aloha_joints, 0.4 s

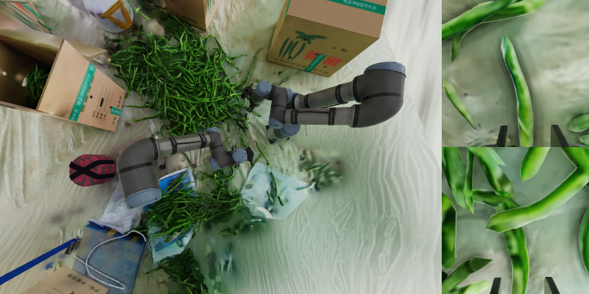R joints -24 -62 -154 -54 90 26, 209 -309 56, 0 0 -100, 64 -77 0, 40. L joints -177 -112 -108 -51 90 7, -99 -109 48, 0 0 -100, -100 7 0, 40. Camera -101 -13 1154, 8 -2 -100, -23 -97 0
[-3.083, -1.948, -1.886, -0.883, 1.574, 0.126, 0.46, -0.415, -1.078, -2.688, -0.946, 1.574, 0.459, 0.46]

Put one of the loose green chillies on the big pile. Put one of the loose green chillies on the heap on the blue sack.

[-3.083, -1.961, -1.890, -0.866, 1.573, 0.122, 0.46, -0.409, -1.100, -2.715, -0.895, 1.574, 0.467, 0.45]
